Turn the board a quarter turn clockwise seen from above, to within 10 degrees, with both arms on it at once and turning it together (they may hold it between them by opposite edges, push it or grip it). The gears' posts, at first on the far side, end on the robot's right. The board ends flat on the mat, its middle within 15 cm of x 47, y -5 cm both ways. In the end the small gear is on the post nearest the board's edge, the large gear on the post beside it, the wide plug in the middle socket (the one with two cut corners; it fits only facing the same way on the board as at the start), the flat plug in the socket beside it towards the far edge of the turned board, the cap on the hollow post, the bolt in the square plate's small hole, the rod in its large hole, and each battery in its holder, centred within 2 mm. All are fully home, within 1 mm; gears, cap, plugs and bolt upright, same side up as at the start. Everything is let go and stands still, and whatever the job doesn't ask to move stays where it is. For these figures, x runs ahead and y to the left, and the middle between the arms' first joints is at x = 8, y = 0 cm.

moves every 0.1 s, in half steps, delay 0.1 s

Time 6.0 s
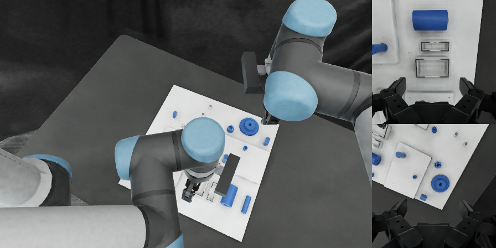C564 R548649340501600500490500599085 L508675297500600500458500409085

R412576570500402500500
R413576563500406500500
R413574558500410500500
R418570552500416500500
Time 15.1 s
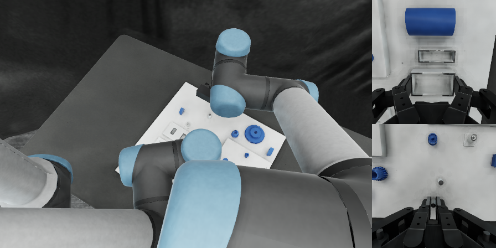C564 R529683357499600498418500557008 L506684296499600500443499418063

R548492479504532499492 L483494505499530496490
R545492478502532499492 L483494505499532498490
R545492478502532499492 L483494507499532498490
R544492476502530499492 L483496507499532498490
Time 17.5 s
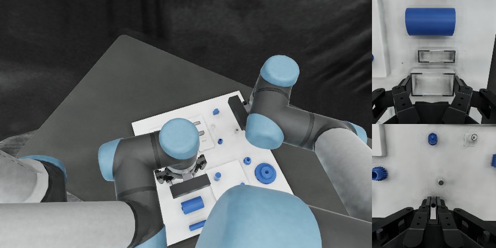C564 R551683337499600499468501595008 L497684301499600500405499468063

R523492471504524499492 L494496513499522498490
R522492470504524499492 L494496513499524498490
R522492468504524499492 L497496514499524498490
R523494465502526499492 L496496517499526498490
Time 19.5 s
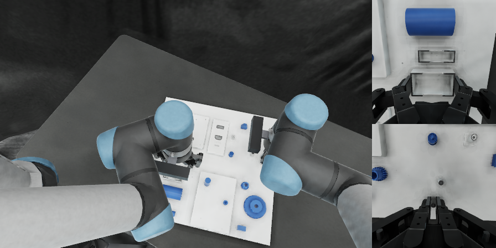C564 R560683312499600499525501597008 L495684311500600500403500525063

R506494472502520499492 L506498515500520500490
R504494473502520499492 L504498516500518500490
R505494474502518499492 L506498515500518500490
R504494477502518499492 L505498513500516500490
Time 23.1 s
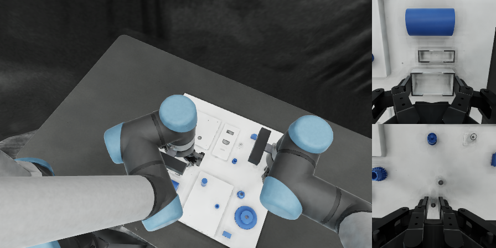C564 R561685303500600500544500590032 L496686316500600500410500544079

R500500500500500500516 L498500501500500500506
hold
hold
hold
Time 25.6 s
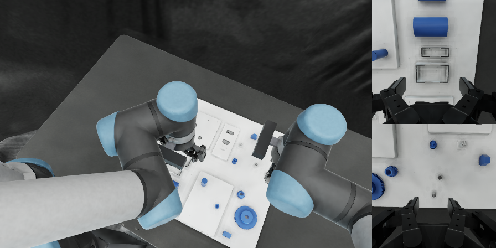C564 R560674303500600500544500590048 L496675316500600500410500544085

hold
L498504501
L497504499
L496504500
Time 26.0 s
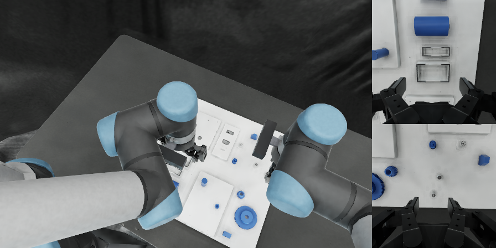C564 R561674303500600500544500590048 L496675316500600500410500544085

L496502500
L496502500
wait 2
L495494509500498500500
L487476531500488500500
L470450566500476500500
L446412608500460500500
L413374644501444497500
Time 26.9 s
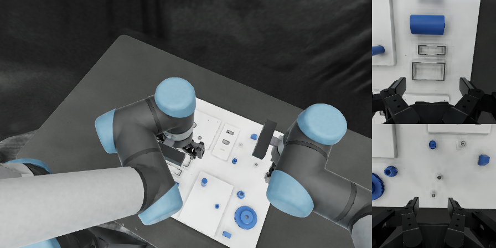C564 R561674303500600500544500590048 L494673320499600499408499539085

L373336672501430497500
L390362639501442497500
L352338641501434497500
L312316633501428497500
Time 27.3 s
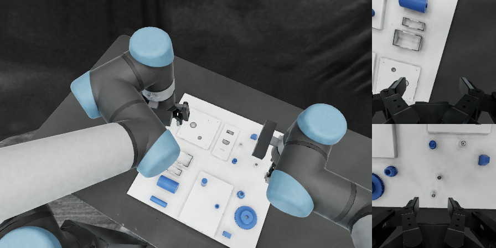C564 R561674303500600500544500590048 L480656338499600499401499514085

L343348602502440499500
L305324593502432499500
L352366561502450499500
L315342550502442499500
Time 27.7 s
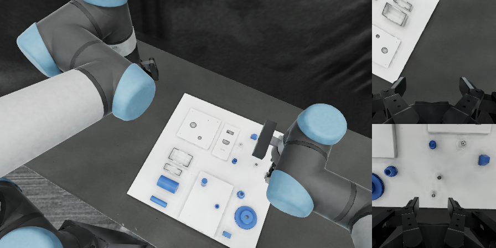C564 R561674303500600500544500590048 L459638351499600499401499487085

L287324533504436499500
L325354520504448499500
L309346503504446499500
L315352484502448499500
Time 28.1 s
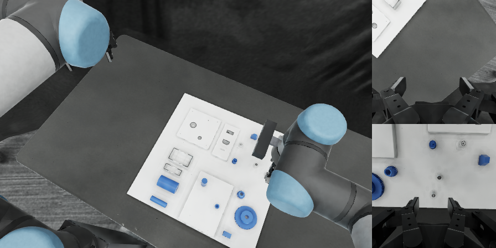C564 R560674303500600500544500590048 L437620355499600499406499465085

L327362472502450499500
L359384470502460499500
L404418476502472499500
L444446484502484499500
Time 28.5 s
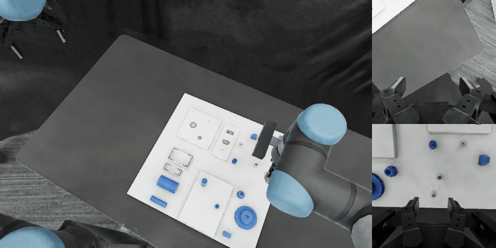C564 R560674303500600500544500590048 L418606352499600499415499448085

L471468492502490499500
L488480496
L496486500
L498488501
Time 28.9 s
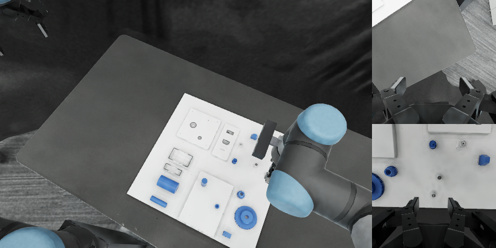C564 R560674303500600500544500590048 L414603351499600499417499445085

L500490500
L500494500
hold
hold
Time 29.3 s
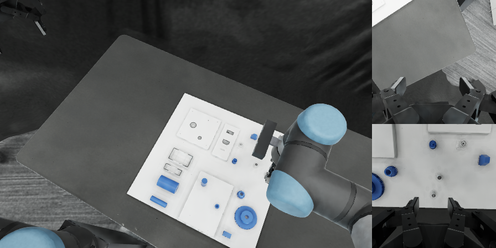C564 R560674303500600500544500590048 L414602351500600500417500444085

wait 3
R489500483
R462500438
R426504381
R396512331
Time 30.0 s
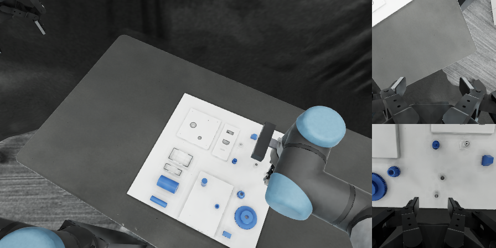C564 R558674299499600500544501590048 L414602351500600500417500444085

R383522310
R397526328
R425522377
R454516424
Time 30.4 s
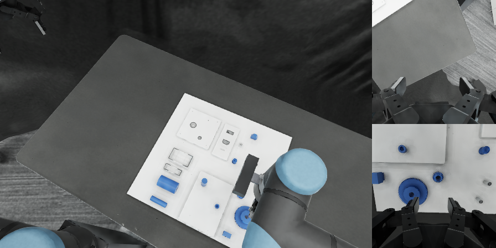C564 R545676278499600499544501590048 L414602351500600500417500444085

R475510460
R489504483
R495502493
hold
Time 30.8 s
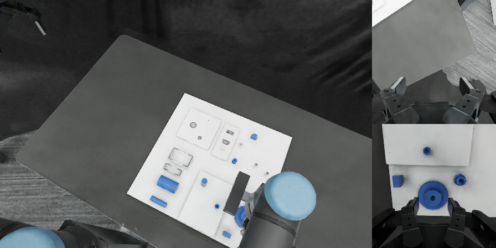C564 R542678273499600500544501590048 L414602351500600500417500444085

hold
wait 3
R501510502
R501532502
R500544500
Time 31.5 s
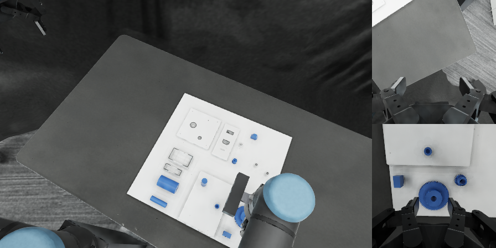C564 R542678273500600500544500590048 L414602351500600500417500444085

R500540500
R499530498
R499518498
R499510498
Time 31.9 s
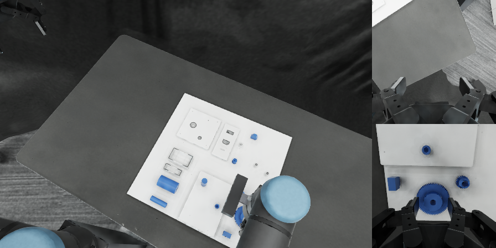C564 R542682273500600500544500590048 L414602351500600500417500444085

R499506498
R499504498
hold
hold
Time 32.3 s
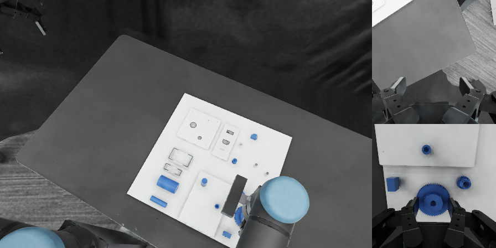C564 R542683273500600500544500590048 L414602351500600500417500444085

hold
hold
R500500500500500500460
R500500500500500500460
R500500500500500500460
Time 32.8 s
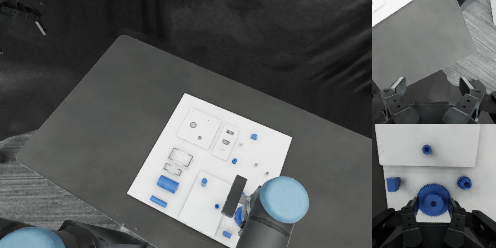C564 R542683273500600500544500590048 L414602351500600500417500444085

R500498500
R500498500500500500464
R500496500500500500469
R500496500500500500469
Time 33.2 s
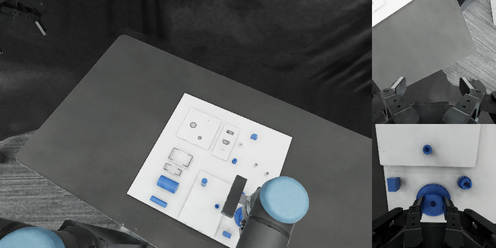C564 R542683273500600500544501590031 L414602351500600500417500444085

R501496502502500499469
R501496502
R501496502
hold
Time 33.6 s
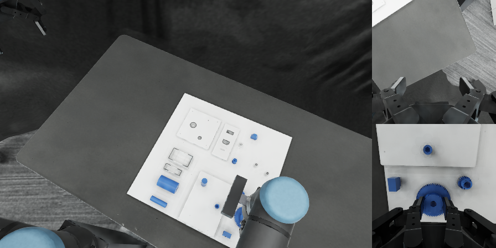C564 R542683273500600500544500590031 L414602351500600500417500444085

hold
hold
hold
R500500500
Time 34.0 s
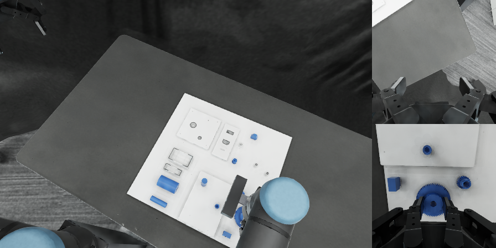C564 R542682273500600501544499590031 L414602351500600500417500444085

R500498500
R500496500
R502496499
R504480511
R509464522
R514448540
R517438553
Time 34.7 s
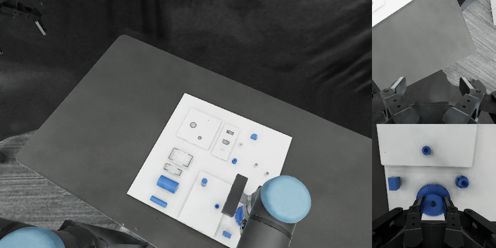C564 R542680274500600500544500590031 L414602351500600500417500444085

R514450546
R510464535
R506478521
R503488512
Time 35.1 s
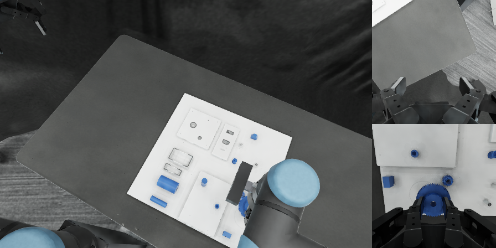C564 R544674279500600501544500590031 L414602351500600500417500444085

R500494506
hold
hold
hold
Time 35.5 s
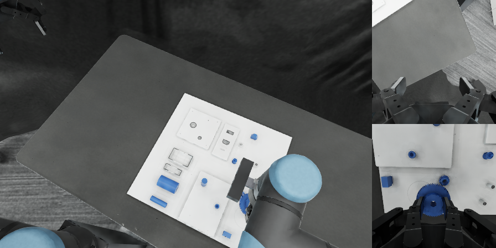C564 R544673280500600501544500590031 L414602351500600500417500444085

hold
R499504498
hold
hold
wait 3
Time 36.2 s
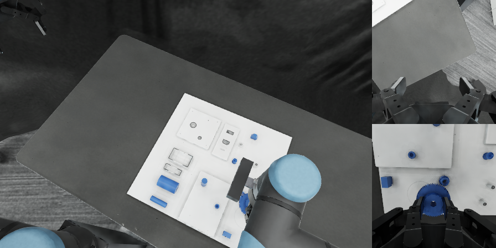C564 R544674280500600500544500590031 L414602351500600500417500444085

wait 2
R507496517
R522492560
R541490617
R552494669
R558502692
R549508672
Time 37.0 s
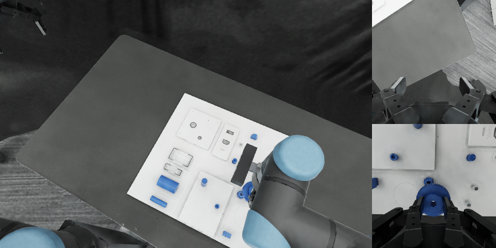C564 R548673291500600500544500590031 L414602351500600500417500444085

R535510626
R521508580
R512504545
R505500524
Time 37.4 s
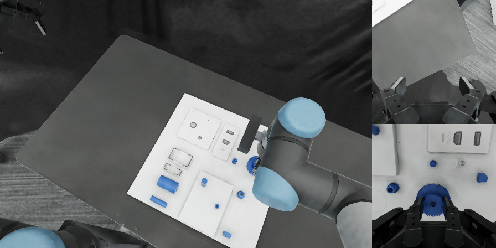C564 R553674308500600500544500590031 L414602351500600500417500444085

R503498512
R500498506
hold
hold
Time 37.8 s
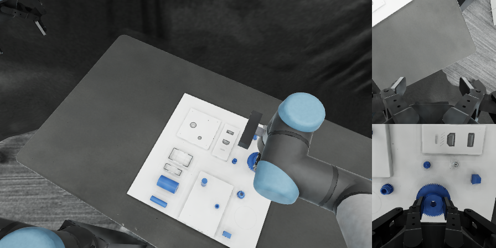C564 R553674310500600500544500590031 L414602351500600500417500444085

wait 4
R501504497
R501514497
R501518497
R502518499
R502514499
R502510499
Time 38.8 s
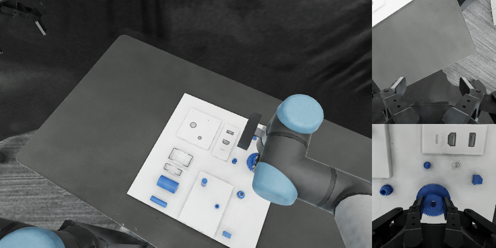C564 R553676310500600501544499590031 L414602351500600500417500444085

R502508499
R502506499
R502504499
hold
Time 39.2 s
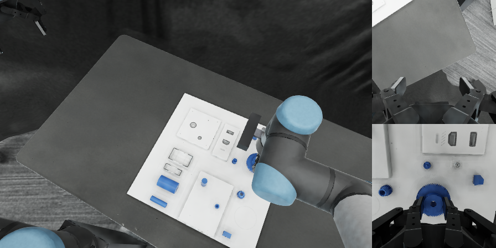C564 R553677310500600501544500590031 L414602351500600500417500444085

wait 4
R500500500
R500502500
R500504500
R498506501
R498508501
R498508501
R498508501
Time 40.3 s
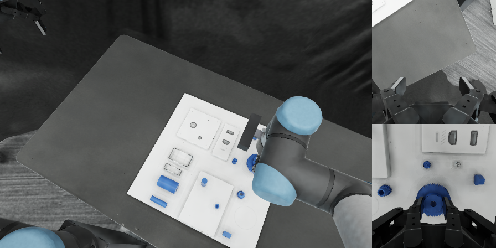C564 R553677310500600500544500590031 L414602351500600500417500444085

R498508501
R498508501
R498508501
R498510501
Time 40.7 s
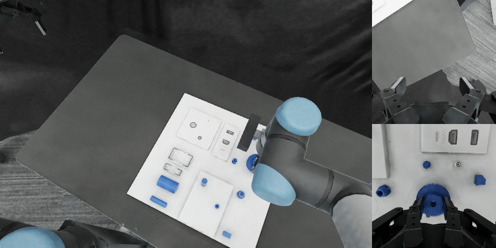C564 R553678310500600500544500590031 L414602351500600500417500444085

R498512501
R497512499
R497512499
R499512498
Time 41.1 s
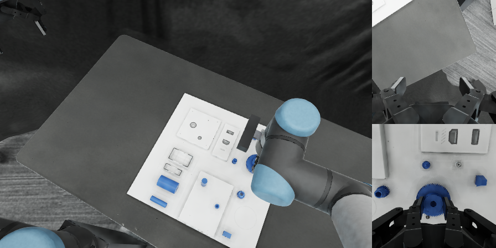C564 R553680310500600501544500590031 L414602351500600500417500444085

R499510498
R500510500
R500508500
R500510500
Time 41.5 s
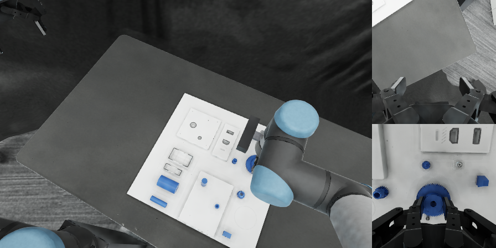C564 R553681310500600501544500590031 L414602351500600500417500444085

R499508498
R499510498
R499508498
R500508500
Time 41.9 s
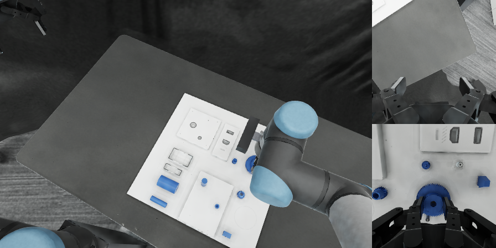C564 R553682310500600501544499590031 L414602351500600500417500444085

R499506498
R500506500
R499506498
R499506498
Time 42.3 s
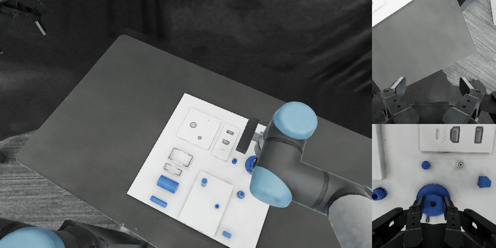C564 R553682310500600501544500590031 L414602351500600500417500444085

R499506498
R499508498
R499508498
R499506498
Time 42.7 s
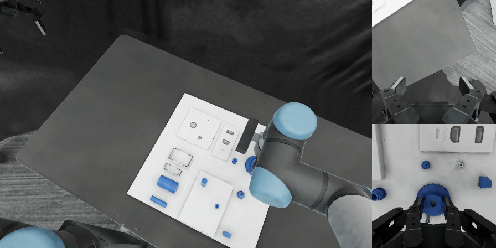C564 R553683310500600501544499590031 L414602351500600500417500444085

R499504498
R499504498
hold
hold
R499502498498500501514
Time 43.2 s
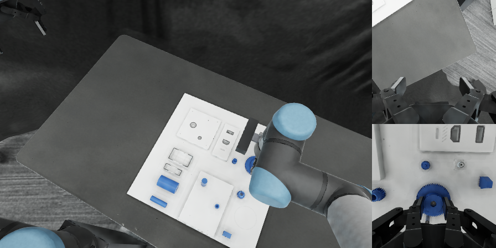C564 R553683310500600501544499590031 L414602351500600500417500444085

R499502498498500501511
R499502498498500501511
R499502498498500501511
R499502498498500501509
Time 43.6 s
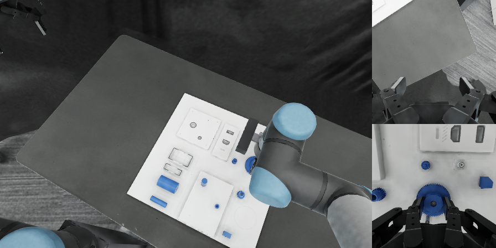C564 R553683309500600500544500590043 L414602351500600500417500444085

hold
hold
hold
hold
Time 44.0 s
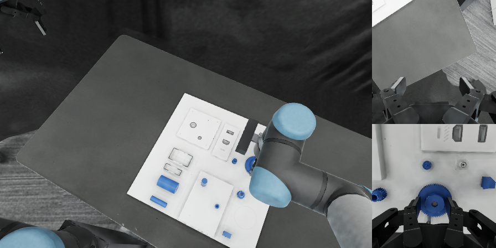C564 R553684309499600500544501590042 L414602351500600500417500444085

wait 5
R501494502
R501488502
R501482502
R500476500
R494468491
R488460481
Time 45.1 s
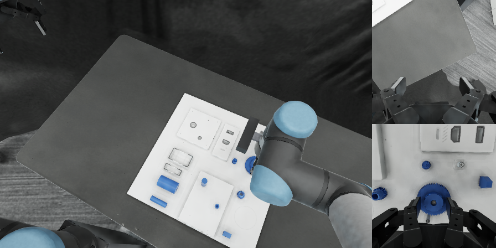C564 R553682309499600500544501590042 L414602351500600500417500444085

R488466481
R490474485
R491486488
R493492494
